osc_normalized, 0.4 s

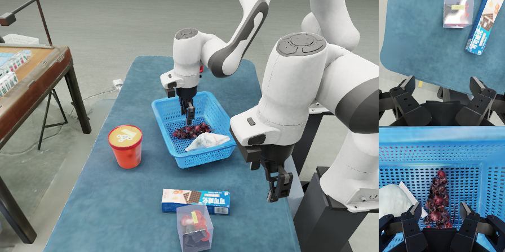R 539 26 101, 0 -1 -100, 35 -94 1, 61. L 333 457 263, 0 0 -100, 30 -96 0, 85. Camera 474 871 765, 5 -76 -64, -100 -7 1

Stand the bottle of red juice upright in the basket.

[-0.009, -0.536, 0.398, -0.006, -0.008, -0.126, -0.77, 0.000, 0.000, 0.000, 0.000, 0.000, 0.000, -1.00]
